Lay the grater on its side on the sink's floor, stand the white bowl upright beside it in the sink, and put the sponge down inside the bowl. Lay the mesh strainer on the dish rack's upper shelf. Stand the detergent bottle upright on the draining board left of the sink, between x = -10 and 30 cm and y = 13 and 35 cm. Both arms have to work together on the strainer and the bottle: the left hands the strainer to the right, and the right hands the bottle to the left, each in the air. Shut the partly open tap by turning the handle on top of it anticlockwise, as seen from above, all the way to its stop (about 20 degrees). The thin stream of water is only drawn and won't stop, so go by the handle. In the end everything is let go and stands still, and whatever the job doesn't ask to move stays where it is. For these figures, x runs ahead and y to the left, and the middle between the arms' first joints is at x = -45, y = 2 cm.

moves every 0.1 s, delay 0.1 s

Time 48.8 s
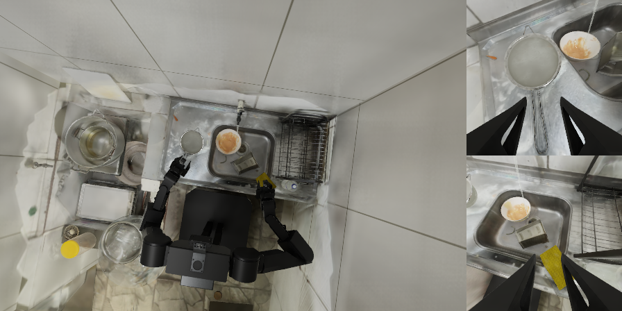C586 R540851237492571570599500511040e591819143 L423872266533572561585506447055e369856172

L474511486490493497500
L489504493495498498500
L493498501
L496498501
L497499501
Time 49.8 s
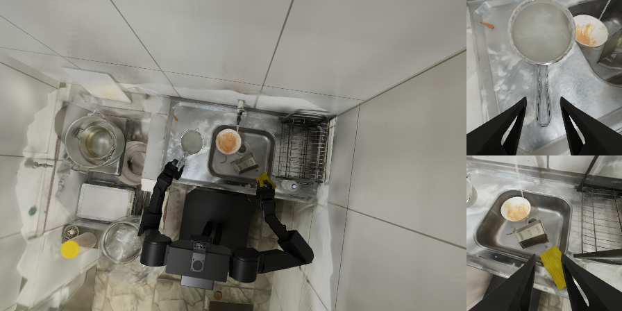C586 R540851237492571570599500511040e591819143 L416875262532577556587499451055e367856166

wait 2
L503508507
L507517513
L510526517499499500500
L515525520
L517520518
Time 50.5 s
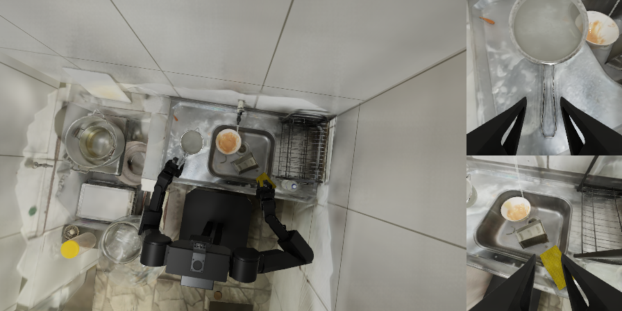C586 R540851237492571570599500511040e591819143 L417883267531576557588499453055e368856168

L514518515
L510510509
L509504505
L509499504500501500460
L508498504500501500460
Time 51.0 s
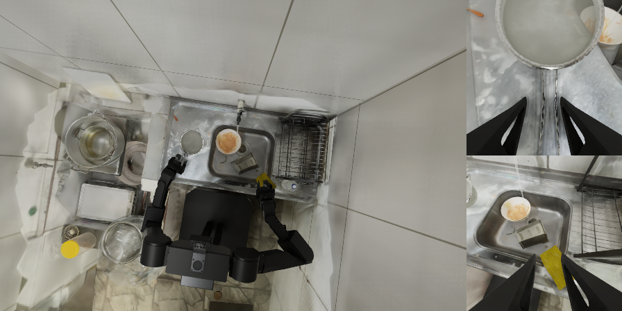C586 R540851237492571570599500511040e591819143 L418888270531577556589499453042e371857171

L508497504501500499460
L508497504501500499477
L507498502500501500477
L504498502500501500477
L501498503
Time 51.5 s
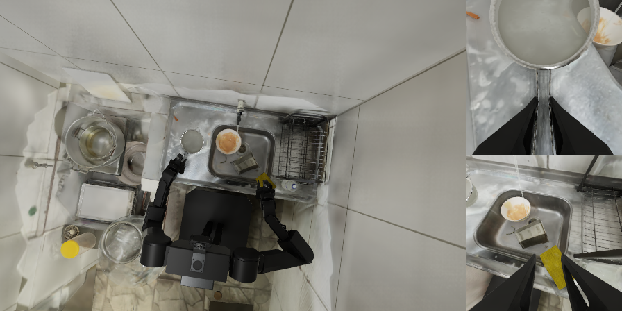C586 R540851237492571570599500511040e591820144 L420887270532577556588498452023e372858172

hold
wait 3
R491499507501503501500 L501487500
R482497513501506503500 L501474500
R459493526502508508500 L510460500
R450487537504512509500 L517452500504502499490
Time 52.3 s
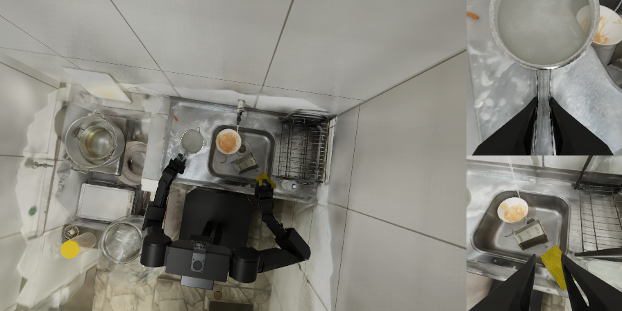C586 R537851240499571570600502500040e584828152 L421882269530579553588499453023e374858175

R441486542505512510500 L540457497504505499490
R442491541503512510500 L557466493502507499490
R445493540502513509500 L572476488501509499490
R447492542502513508500 L572479488501509499490
R452496538502510506500 L566481488501509499490
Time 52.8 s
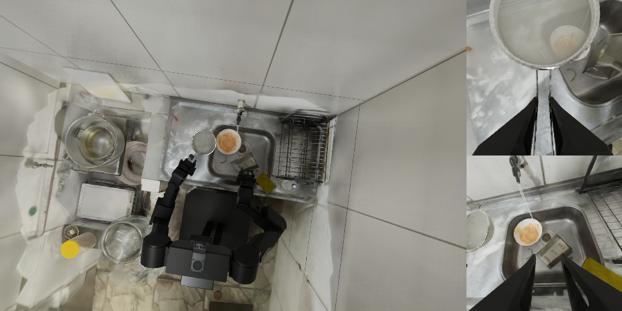C586 R511845258506567574595519475040e560845180 L445869266534579551583500445023e385861182

R462498533501508504500e457500542 L562482490501508500490e532502522
R476504524499504502500e474497526 L545486491501506500490e521499518
R487503522 L532490494501505500490
R494503512 L513497496
R498500506 L505499499
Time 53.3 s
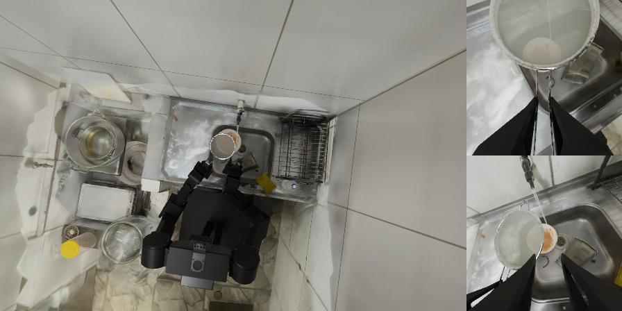C586 R500847268509567574592523468040e544847193 L466863263538579548578500438023e397862189

R498496504
R499495503
R499496503
R499495504
R499496503
R499498502
hold
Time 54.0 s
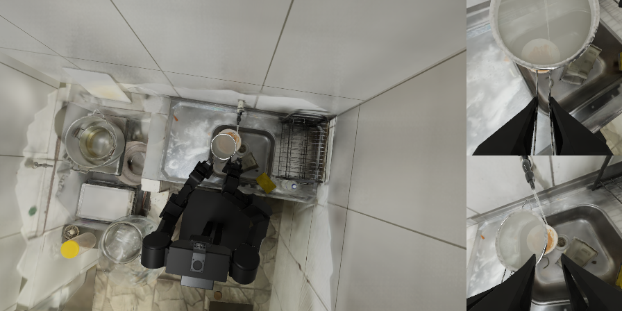C586 R499846269508567574592523469040e544846194 L466863263538579548578500438023e398862189

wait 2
R501504510501500498500
R504507520501499496500
R507512524500500496500
R510513525501502496500
R508515520
